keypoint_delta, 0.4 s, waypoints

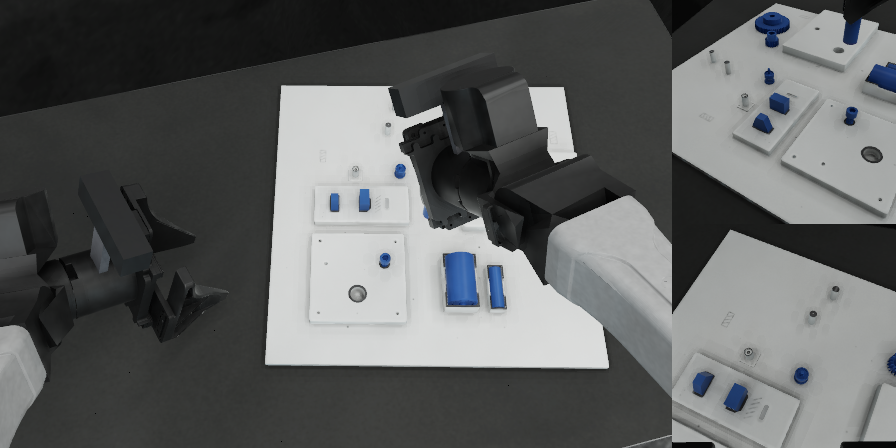R 98 639 340, -28 74 62, 91 0 41, 13. L -148 673 273, 78 41 48, 53 -1 -85, 73. Camera 763, -1 90 44, 100 1 0

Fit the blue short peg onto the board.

R436518473509530452482530449 L500500500
